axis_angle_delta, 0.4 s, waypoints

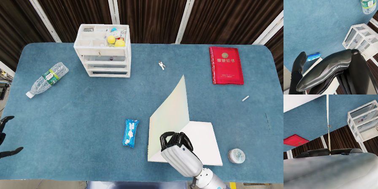R 340 -119 271, 83 6 -56, 17 92 35, 0, tips 2 96 102, -14 105 134, -18 79 85, -37 77 79, -49 76 65. L 314 425 215, 52 -51 -69, 85 21 49, 102, tips 18 68 139, 24 157 142, 28 79 84, 40 79 69, 58 77 63. Camera 236 -16 862, 36 1 -93, 5 -100 0

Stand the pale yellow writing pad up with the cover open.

right position: 4.9 -0.4 1.1; rotation: 0.01 1.00 0.05 10.6; gripper: 0.0; thumb: 0.0 0.0 0.0
